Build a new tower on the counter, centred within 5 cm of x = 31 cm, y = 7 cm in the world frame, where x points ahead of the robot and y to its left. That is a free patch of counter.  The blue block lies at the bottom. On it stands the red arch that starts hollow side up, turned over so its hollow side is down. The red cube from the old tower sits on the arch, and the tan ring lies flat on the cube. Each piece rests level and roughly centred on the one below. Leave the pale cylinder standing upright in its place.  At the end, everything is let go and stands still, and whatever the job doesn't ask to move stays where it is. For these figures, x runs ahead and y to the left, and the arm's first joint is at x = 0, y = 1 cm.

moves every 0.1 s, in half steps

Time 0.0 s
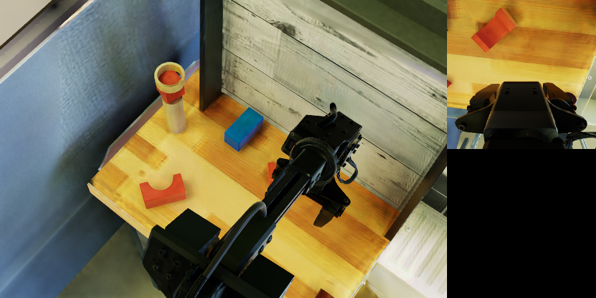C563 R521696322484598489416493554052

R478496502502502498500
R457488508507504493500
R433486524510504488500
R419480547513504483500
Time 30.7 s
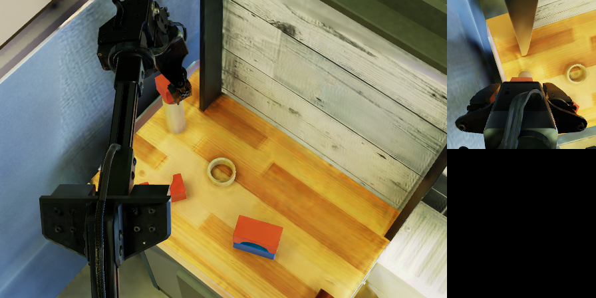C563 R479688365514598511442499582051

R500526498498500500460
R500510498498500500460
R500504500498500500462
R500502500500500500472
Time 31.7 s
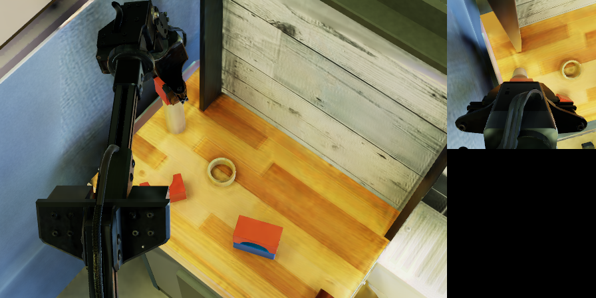C563 R479687362514599508443501582029

R525460400504484501490
R526468380504480501490
R537472372506480501490
R541476375508478501490
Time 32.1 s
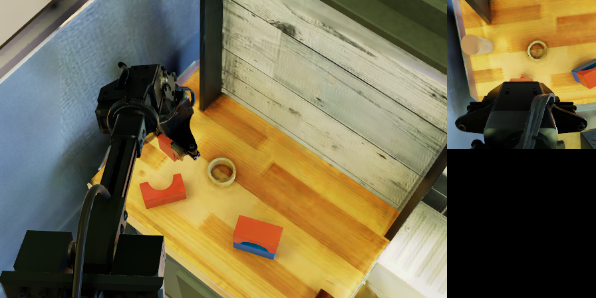C563 R482685337511599510427501569029

R552488379506474501490
R563494384506470501490
R584504410506468499490
R598514434506468497490
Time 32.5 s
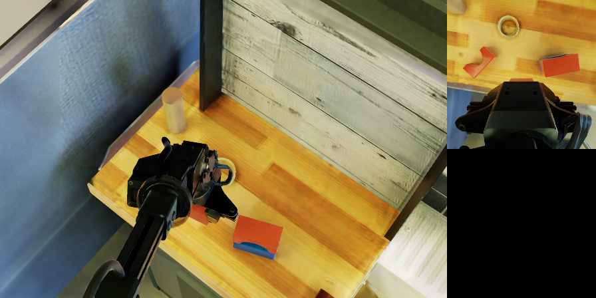C563 R492687317507599514410500544029

R605524476506472497490
R606532504502476500490
R577536511502490500490
R550536510
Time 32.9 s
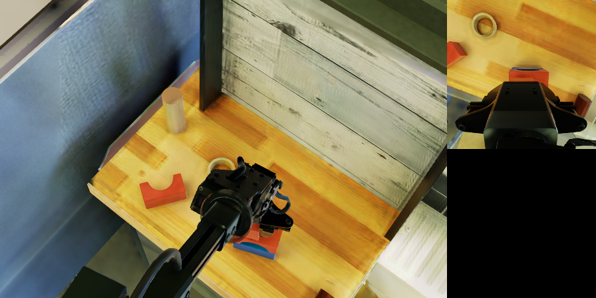C563 R505694315504599514404499529029

R523518504
R513500506
R512492508
R512490510
R512490508
R512492508
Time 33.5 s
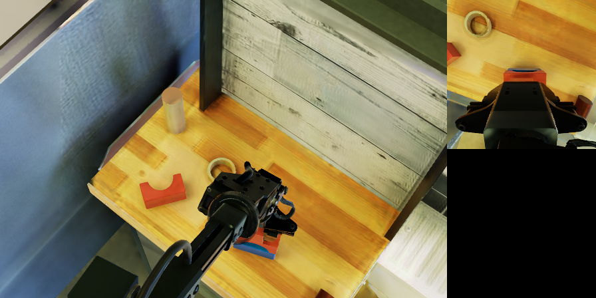C563 R507696315504599514404499529029

R511494506
R507494507
R503496504
hold
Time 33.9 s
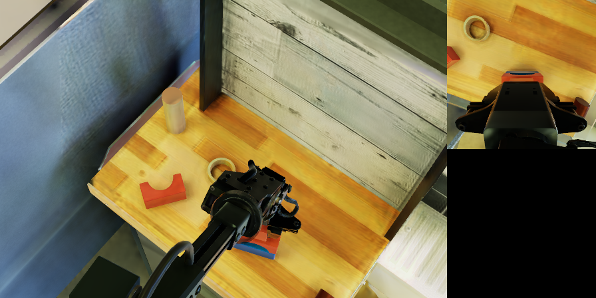C563 R508695316504599515405499530029

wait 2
R499512496498500500490
R498524490496500501490
R496526490
R496524490
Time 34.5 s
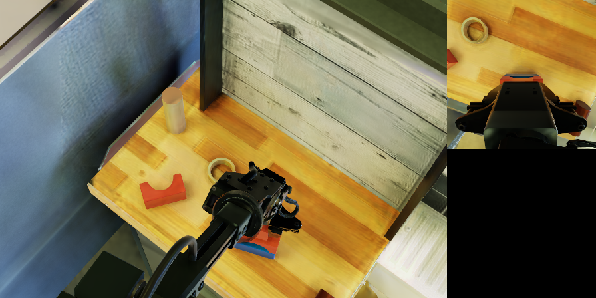C563 R508697317505599516405500530029

R496516490
R496510490
R496508490496500503524
R495508493496500503524
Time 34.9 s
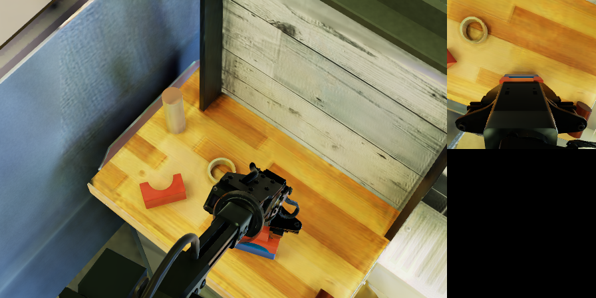C563 R508698317505599516405500530040

R496508490496500503520
R494508489
R497504494
R497504496
R497504494
R497502496
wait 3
R503470504502500498500
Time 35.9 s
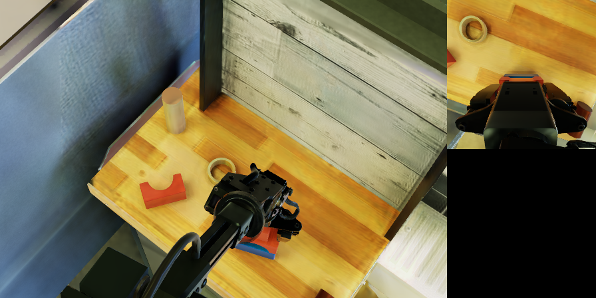C563 R508698317504599516404500530051

R508436509503500495500
R499412518503496495500
R491402530503494495500
R480436558500490498500
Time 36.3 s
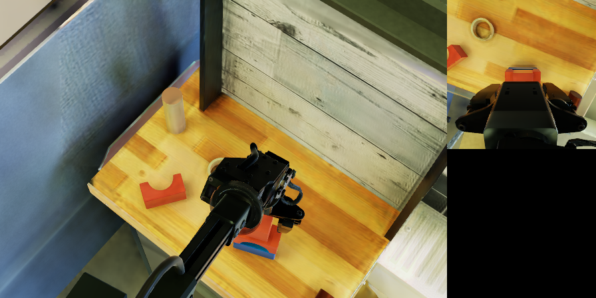C563 R507686317503599513404499529051

R467480577494486499500
R453532593490482500500
R444570601486480502500
R447596592486480502500
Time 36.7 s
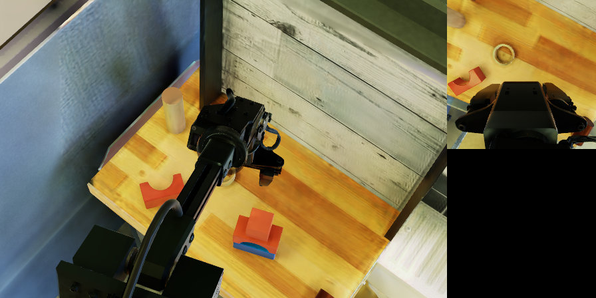C563 R502690332501600509403499522051

R451610582490482500500
R466594553494486499500
R477574532498492498500
R489534520
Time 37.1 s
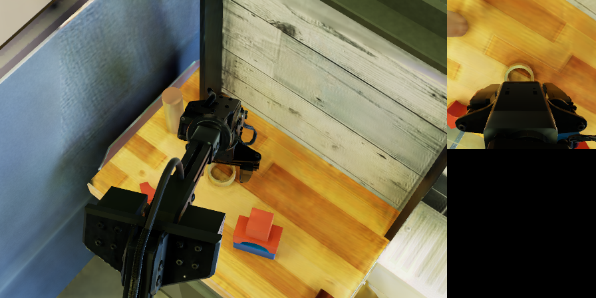C563 R496709340499600500401499515051

R495506517
R497492517506498497500
R499490518506498497500
R499490518506498497500
R499490516506498497500
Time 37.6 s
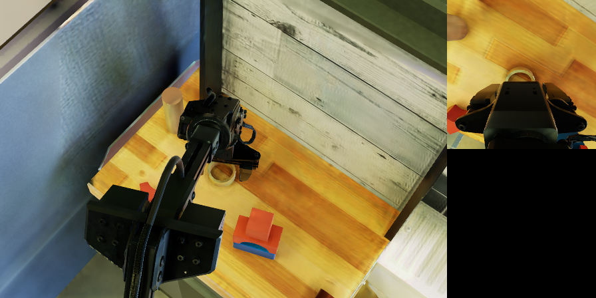C563 R496709341499600501401499514051

R497496509
R497498507
R499496506
hold
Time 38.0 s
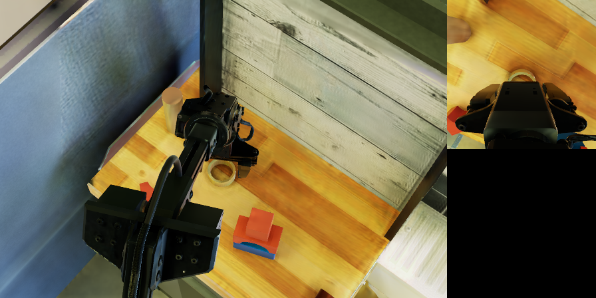C563 R496709342500600502401500514051

hold
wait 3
R498512500
R496524501501502504500
R496528501
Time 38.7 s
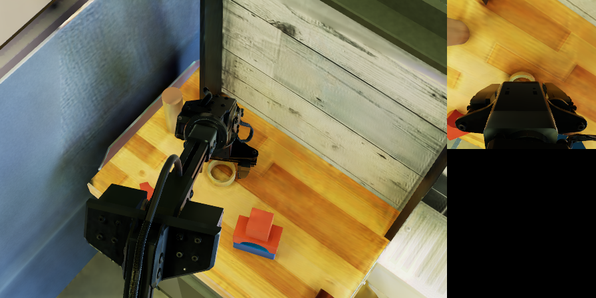C563 R496711343500600503401500514051

R500526498
R500516500500500500460
R498506500500500500460
R500502500500500502461
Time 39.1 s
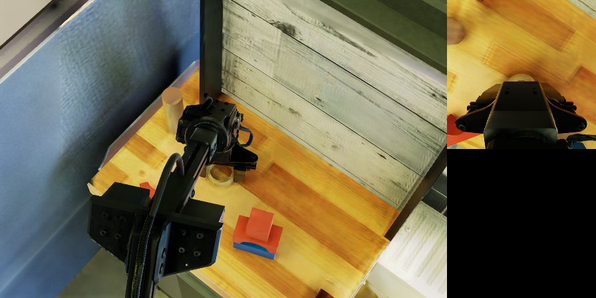C563 R496714343500600502401500514040

R500502500500502502461
R500502500500500500461
R500474502
R498446502
R505416485498500502490
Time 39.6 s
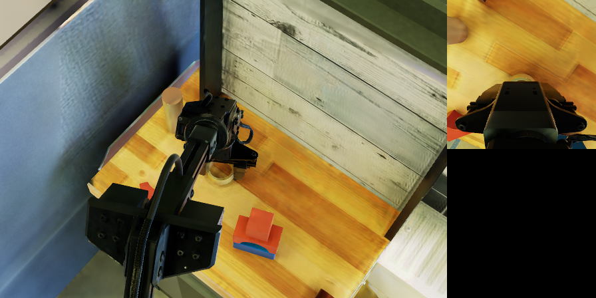C563 R495709342500600502401500514040

R515390471
R527388447
R533398423498500502490
R547424398
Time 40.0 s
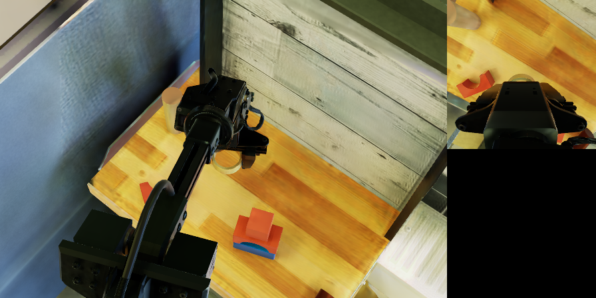C563 R499689335500600505401500511040

R555438387496502501490
R551472398498504500490
R546496415
R529526444498506500490
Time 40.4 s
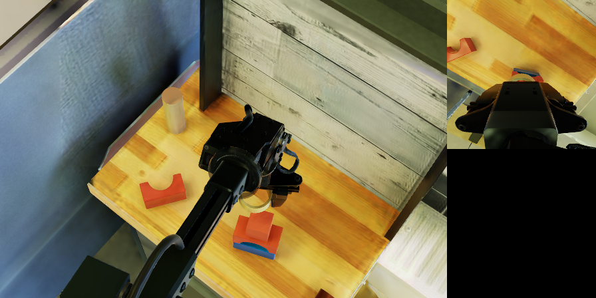C563 R506684321500600504401500510040

R514546465494506503490
R502536477494502503490
R499522480492500503490
R497512484495500505490
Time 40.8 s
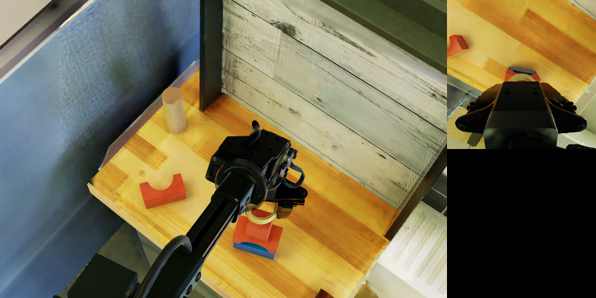C563 R508688319501600504401501512040

R499510484494500503490
R499510484494502503490
R499510484494502503490
R500508486
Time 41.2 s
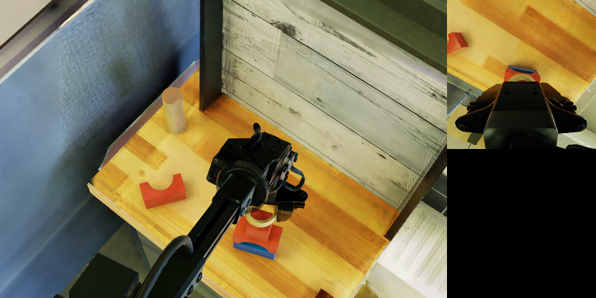C563 R508688318500600503401500512040

R501504492
R499502494
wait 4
R500510498
R501518496
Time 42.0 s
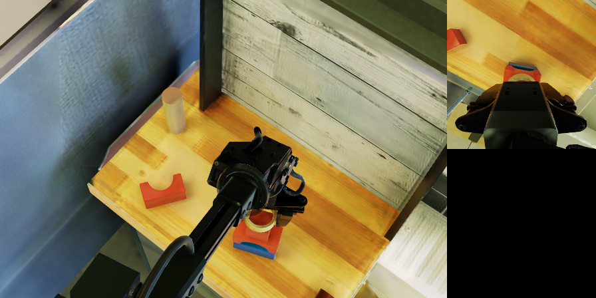C563 R508690316500600502401499512040

R502520498
R502516502
R502510502
R500506502
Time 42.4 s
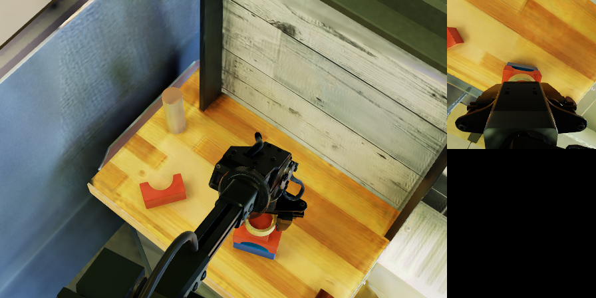C563 R508692316500600502401499512040

R500504502
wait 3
R500502502502500500514
R500502500502500500513
R500502500500500500511
hold
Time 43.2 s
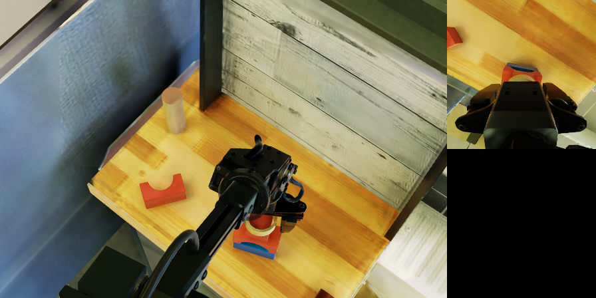C563 R508693316500600502401500512051

hold
R500496502
hold
R501460506504500499500
R501422508
R505408505506498497500
